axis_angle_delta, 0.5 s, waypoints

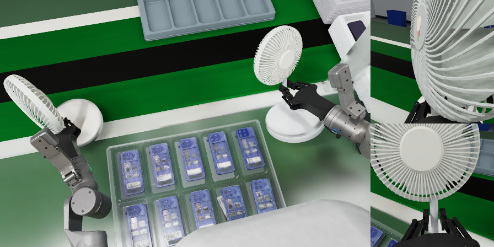R 473 -273 173, 83 46 -32, 47 -88 -4, 19. L 488 340 165, 93 35 -15, 37 -92 16, 19. Camera 123 68 887, 38 -7 -92, -18 -98 0

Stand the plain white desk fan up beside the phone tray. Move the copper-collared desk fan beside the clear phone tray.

right position: -3.9 -6.0 -1.0; rotation: 0.46 -0.86 0.22 16.7; gripper: 0.0
left position: -4.2 4.1 -1.1; rotation: 0.02 0.00 1.00 16.0; gripper: 0.0
